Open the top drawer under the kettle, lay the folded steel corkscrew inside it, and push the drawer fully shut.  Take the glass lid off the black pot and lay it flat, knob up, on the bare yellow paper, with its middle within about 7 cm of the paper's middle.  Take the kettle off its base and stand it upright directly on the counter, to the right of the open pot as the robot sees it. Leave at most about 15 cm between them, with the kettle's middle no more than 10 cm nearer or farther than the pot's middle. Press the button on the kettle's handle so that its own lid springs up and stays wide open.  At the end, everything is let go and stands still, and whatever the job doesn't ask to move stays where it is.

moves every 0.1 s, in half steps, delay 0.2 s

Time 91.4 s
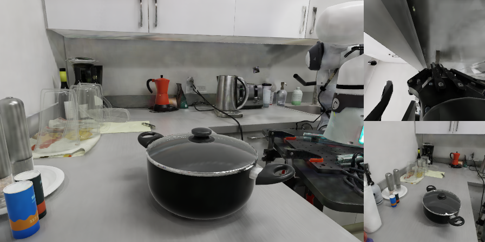C514 R617592533412486546487599504011e658486478

R505500505
R505500505
R505500505
R505500505
R505500505
R505500505
R505500505
R505500505
R505500505
R505500505
R505500505
R505500505
R505500505
R505500505
R505500505
R505500505
R505500505
R507502496489500496490
R507502488480498492490
R510504481464496488490
R511504475453494484490
R513504468446494480490
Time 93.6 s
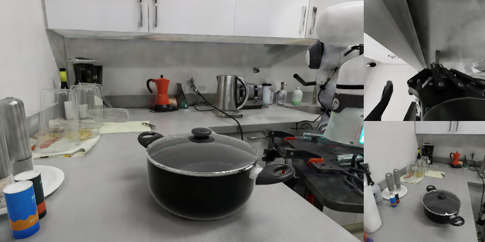C514 R617592533413489548488599501011e657483478

R514504462442492479490
R516506455442492479490
R517506449442492479490
R518506444442494479490
R518508444442494479490
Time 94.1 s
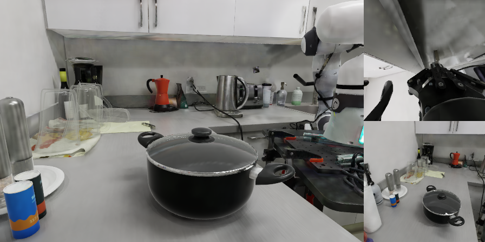C514 R618592532412511547497596471011e652469482

R517508442441494477490
R518510444443492476490
R519510434445498476490
R521512425447502476490
R520512429460502481490
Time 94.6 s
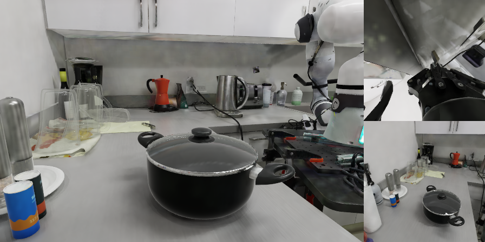C514 R619592528415534540505581441011e644455483

R522512427467504481490
R521512431469504483490
R518512438472504484490
R516512447476502485490
R514512456478502487490
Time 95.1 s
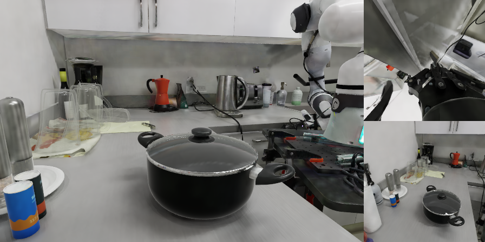C514 R621592520421550535507565424010e638445482

R514512462480500486490
R514512464482500486490
R512512464482500486490
R513512468485498487490
R512512473489496490490
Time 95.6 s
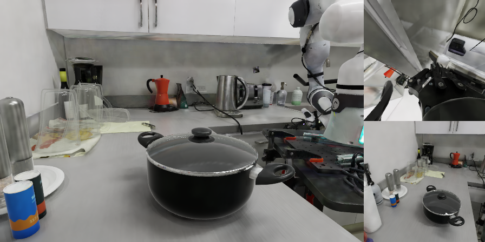C514 R622592515426558533506555417010e635441480

R509512479494494493491
R508512484497494495514
R509512486497492495510
R507512488497492495509
R505508495501492496500
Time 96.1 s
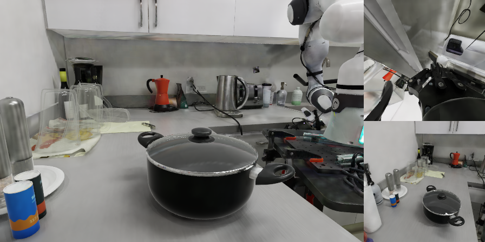C514 R623592512428562532505550414015e633439480

R503508495501492496500
R503508495501492498500
R503508497501494498500
R503508497
R503508497
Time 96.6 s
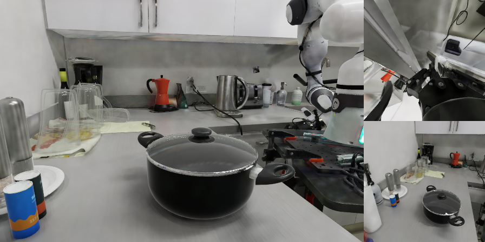C514 R623592511429563530507550413020e632439480

R503508497
R503508497
R503508497
R503508497
R503508497
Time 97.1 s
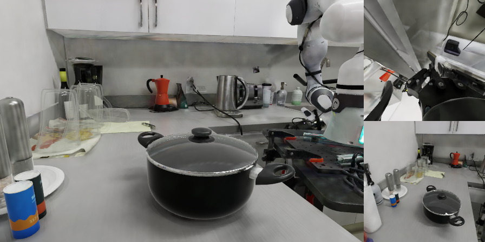C514 R623592511428563529509550414020e631439480

R503508497
R503508497
R503508497
R503508497
R503508497
R503508497
R503508497
R503508497
R503508497
R511498493507494496500
R517486492515488494500
R520462487524480490500
R523438484532476486500
R514404482535474483500
